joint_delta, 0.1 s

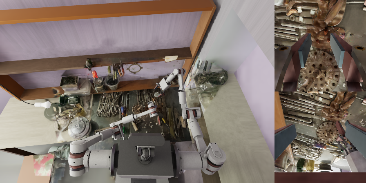R joints 164 -90 -98 -52 37 121 92, 608 -126 226, -3 39 -92, -93 -35 -12, 78. L joints -123 -113 158 -82 -2 103 9, 516 -77 95, 40 -7 -91, -90 -19 -38, 32. Camera -122 29 1351, 55 2 -83, 2 -100 -1

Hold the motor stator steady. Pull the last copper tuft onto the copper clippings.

R495497500499501500502501 L475475484465491567504519
